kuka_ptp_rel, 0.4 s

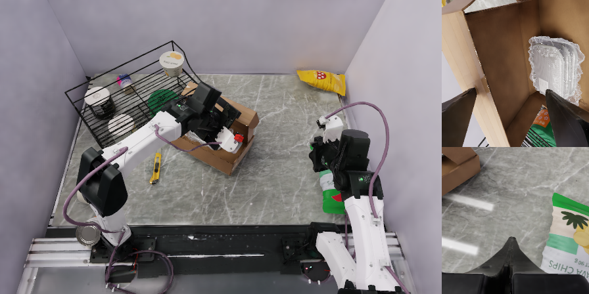R joints -4 43 49 -43 -16 -11, 237 -283 218, 79 21 -57, 26 -96 1, 0. L joints -41 102 92 -41 13 92, 363 -11 217, 33 -58 -74, -55 53 -65, 86. Camera -181 21 963, 51 -3 -86, -2 -100 2

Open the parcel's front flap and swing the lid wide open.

L: PTP_REL {A1 0.61, A2 0.66, A3 -0.65, A4 -2.23, A5 -0.27, A6 -0.03}
